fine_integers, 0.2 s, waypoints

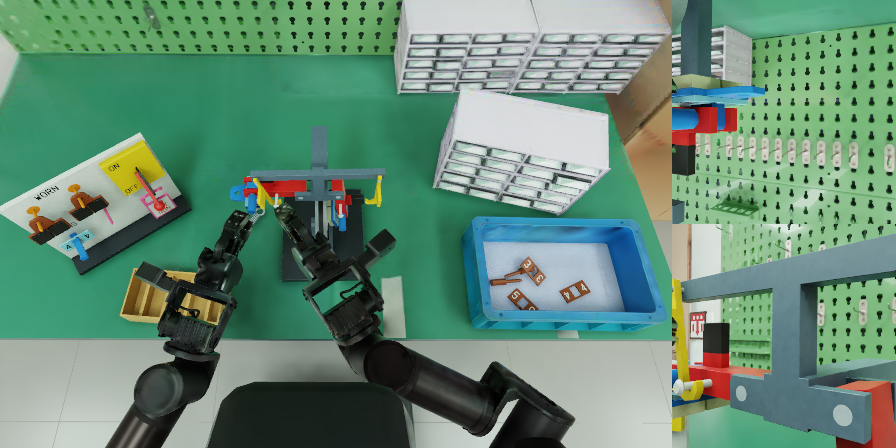R 477 82 314, 81 59 0, 0 0 -100, 0. L 477 162 274, 96 -29 0, 0 -1 100, 29. Camera 138 -19 990, 43 1 -90, 2 -100 0
47670,8210,31429,-14430,7356,-7401,0,47674,16198,27389,13428,9805,9939,2883

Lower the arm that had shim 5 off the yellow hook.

49089,8657,31652,-14401,7387,-7411,0,49225,15644,27522,13393,9780,9900,2956
